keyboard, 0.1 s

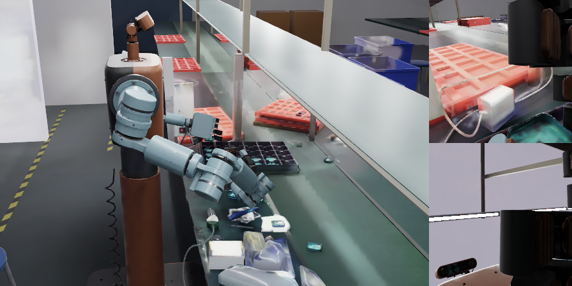R 81 650 1692, -1 -98 21, 58 -18 -80, 58, tips -73 -68 112, -85 -134 118, -64 -151 116, -14 -82 62, 5 -92 54. L -28 758 2168, -11 43 90, 98 -11 17, 39, tips -69 76 105, -80 133 114, -51 131 110, -12 83 61, 8 92 54. Camera 853, 0 34 94, 100 0 0

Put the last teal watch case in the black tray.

R> z2 L> a1 f2 w5 x2
